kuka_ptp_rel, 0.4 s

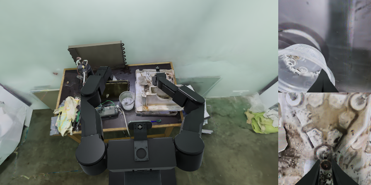R joints -57 21 71 -65 -66 -38 63, 584 -158 56, 29 1 -96, 4 -100 1, 19. L joints 72 -12 -89 23 5 -67 -17, 605 229 35, 11 12 -99, -99 14 -10, 0. Camera -119 -3 1198, 48 0 -88, -4 -100 -2

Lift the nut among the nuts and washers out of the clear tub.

R: PTP_REL {A1 0.13, A2 -0.01, A3 0.05, A4 -0.05, A5 0.05, A6 -0.14, A7 0.00}
R: GRIP(0.0)
L: PTP_REL {A1 -0.71, A2 -1.81, A3 1.92, A4 3.65, A5 2.36, A6 0.02, A7 -4.50}
